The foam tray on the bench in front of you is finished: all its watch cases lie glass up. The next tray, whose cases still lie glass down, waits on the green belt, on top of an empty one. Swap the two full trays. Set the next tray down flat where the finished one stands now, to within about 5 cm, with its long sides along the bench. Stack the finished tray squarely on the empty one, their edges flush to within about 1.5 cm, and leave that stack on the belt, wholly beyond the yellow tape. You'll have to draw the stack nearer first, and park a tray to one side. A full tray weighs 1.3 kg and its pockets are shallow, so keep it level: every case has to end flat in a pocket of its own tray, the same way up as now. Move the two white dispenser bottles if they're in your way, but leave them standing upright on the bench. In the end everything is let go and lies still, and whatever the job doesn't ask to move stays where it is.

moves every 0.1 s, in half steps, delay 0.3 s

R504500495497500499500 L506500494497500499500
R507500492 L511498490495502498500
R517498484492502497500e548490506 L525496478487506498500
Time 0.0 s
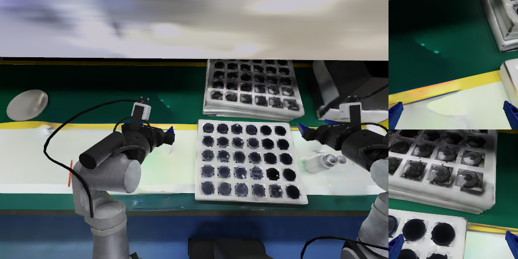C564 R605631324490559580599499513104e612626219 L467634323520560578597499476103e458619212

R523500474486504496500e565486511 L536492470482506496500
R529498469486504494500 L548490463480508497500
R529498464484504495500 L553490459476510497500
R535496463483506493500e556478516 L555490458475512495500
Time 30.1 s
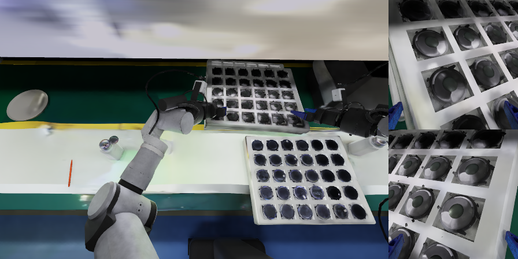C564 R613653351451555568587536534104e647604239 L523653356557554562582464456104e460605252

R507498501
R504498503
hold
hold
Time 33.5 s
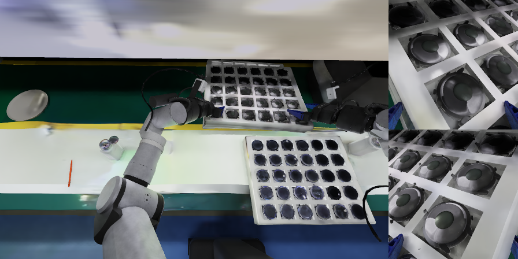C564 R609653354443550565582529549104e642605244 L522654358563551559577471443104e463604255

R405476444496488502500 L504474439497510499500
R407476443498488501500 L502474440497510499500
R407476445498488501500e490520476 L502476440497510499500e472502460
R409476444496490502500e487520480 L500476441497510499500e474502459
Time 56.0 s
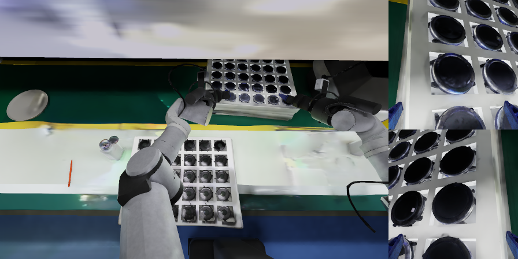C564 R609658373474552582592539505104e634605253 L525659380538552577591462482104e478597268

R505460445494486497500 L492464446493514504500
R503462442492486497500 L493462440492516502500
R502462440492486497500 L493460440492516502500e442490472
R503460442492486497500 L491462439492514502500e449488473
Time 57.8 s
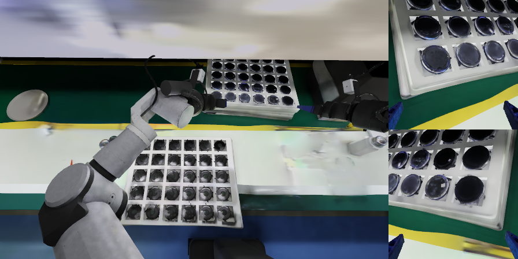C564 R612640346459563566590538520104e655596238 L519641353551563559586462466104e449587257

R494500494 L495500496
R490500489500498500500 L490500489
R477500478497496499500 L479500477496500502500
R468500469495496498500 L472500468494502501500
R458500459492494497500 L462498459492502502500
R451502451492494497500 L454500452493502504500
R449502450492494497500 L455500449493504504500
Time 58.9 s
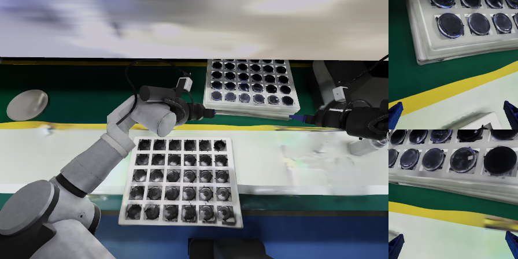C564 R600640334457568559590538521104e656596236 L507641340550568553586462467104e439581248

R449500450492494497500 L453500450491502505500
R447500451494494497500 L455500449493502504500e478480462
R447500451492492497500e483518507 L455502449493504504500e479480459
R447502451493492499500e481520508 L453506450490502503500
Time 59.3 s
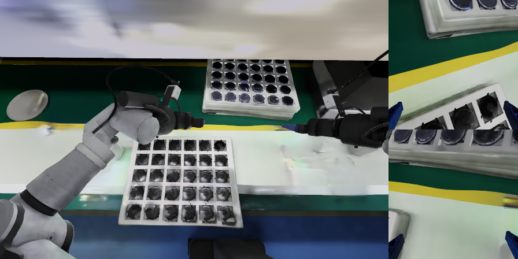C564 R591641324457573553590537522104e656597235 L497641329550573547586462467104e432575241

R446502454493494499500 L452504453493502504500
R447506451492494497500 L453508450493502504500
R447506451493494499500 L455508449493502504500
R447508451493492499500 L454510452493502504500
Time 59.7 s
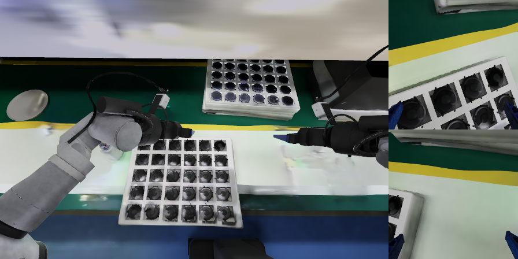C564 R581641314456577547590537523104e653599237 L487641319549576542587462468104e428570233

R447510451492492497500 L454512452492502502500
R447512451492494497500 L453514450492502502500
R449512450492494497500 L450516452493502504500
R449514450493492499500 L448518453493502504500
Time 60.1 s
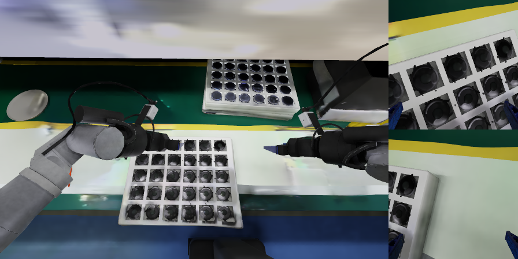C564 R573643305456580541590537524104e650602239 L479642309548580537587462468104e426563227

R448516453493492499500 L451518454491500505500
R450520452492494497500e461528507 L451520454491500505500
R450518452492494497500e460526505 L451522454493502504500e498490479
R449520450491494500500 L449524455493500504500e498496479
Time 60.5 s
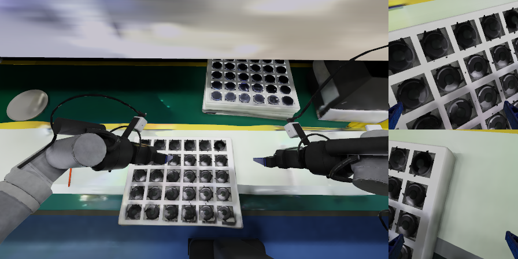C564 R563646296456583535589537526104e645605242 L470645298548582531586462467104e425556222

R451522454493494499500 L452524453493500504500
R452524453492494497500 L452526453493502504500
R452526453492494497500 L452528453493502504500
R454526456492494497500 L453528455493500504500
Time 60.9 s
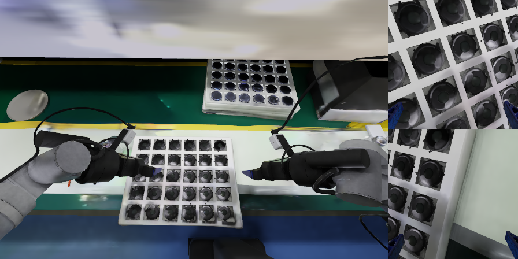C564 R553650286456585528589537527104e637610243 L461650288546585525587462469104e425553218

R460526458493496499500 L458526459492500502500
R473516474e489500508 L474516476
R478514475496498500500e490496512 L479514482496500502500
R480514479496496497500 L478514480
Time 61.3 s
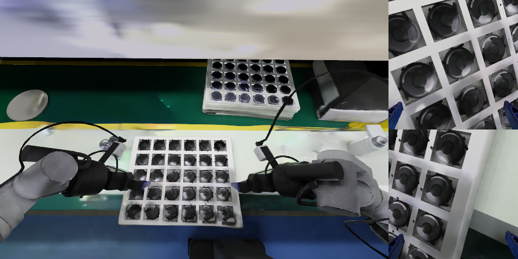C564 R543656276457588521589537528104e629614244 L450656277544588519587463469104e424552215

R478514480 L478516480496500502500
R487506489 L487510489
R490506489497498499500 L490508494
R487506489 L489508492
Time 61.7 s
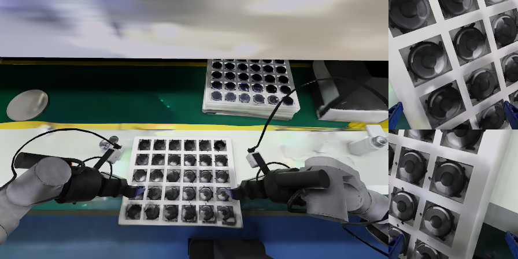C564 R538659271457589518588537529104e626614245 L446659272543589516587463469104e424554213

R487506489 L488508490
R490506489e498494510 L490508489498500501500
R491506491498498501500e501492511 L493504495
R493506495 L493506495
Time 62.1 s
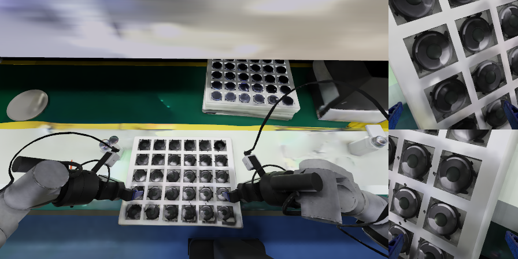C564 R536660269458589516588537529104e624615245 L444660271543589515588463469104e424555213

R492506493 L490506494
R491504491497500499500 L489506492498500501500
R492502493 L493504495
R496500497
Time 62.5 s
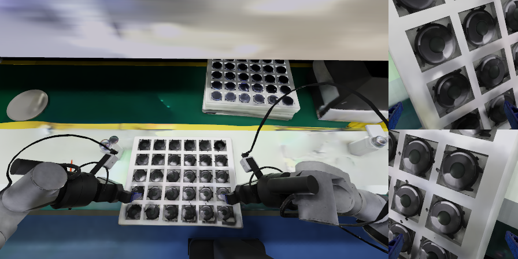C564 R535662268458589516588537529104e624614246 L443661269543589515588463469104e424555212

hold
hold
hold
hold
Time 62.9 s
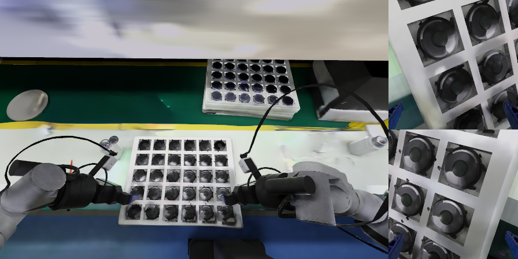C564 R534662267458590515588537529104e623615246 L442662268543589514588463469104e424556212

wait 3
R499514498 L500514500
R499528498 L500528500
R501538497 L503534501
R502538499 L501534502
R496534500 L507530501
R489530501 L514524501
R481516499 L518512504
